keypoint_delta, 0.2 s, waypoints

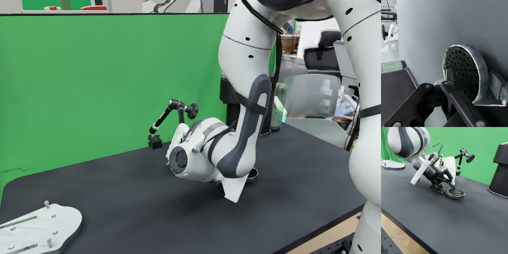R 178 522 763, 62 52 59, -39 85 -35, 48. Camera 561, 0 41 91, 100 0 0

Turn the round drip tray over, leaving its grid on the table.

R504492507494511496504490503
